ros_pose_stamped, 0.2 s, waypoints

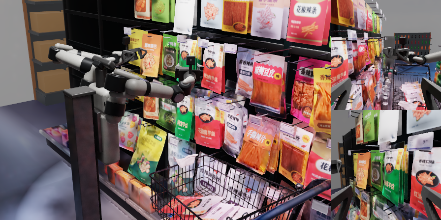R 365 -275 1338, 54 77 34, 82 -57 -1, 89. L 324 95 1345, 16 -94 29, -99 -17 -1, 89. Base. Camera -814 -1660 1768, 56 75 -34, 80 -60 0
right_pose: {position: {x: 0.3647, y: -0.2755, z: 1.3378}, orientation: {x: -0.513, y: -0.262, z: -0.723, w: 0.382}}
right_gripper: {position: 0.0892}
left_pose: {position: {x: 0.3245, y: 0.0951, z: 1.3448}, orientation: {x: 0.455, y: -0.386, z: 0.615, w: 0.515}}
left_gripper: {position: 0.0890}
base: {forward: 0.0000, left: 0.0000, turn_left: 0.000}

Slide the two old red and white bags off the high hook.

left_pose: {position: {x: 0.3244, y: 0.0951, z: 1.3449}, orientation: {x: 0.455, y: -0.386, z: 0.615, w: 0.515}}
left_gripper: {position: 0.0889}
base: {forward: 0.0076, left: -0.0064, turn_left: 0.000}
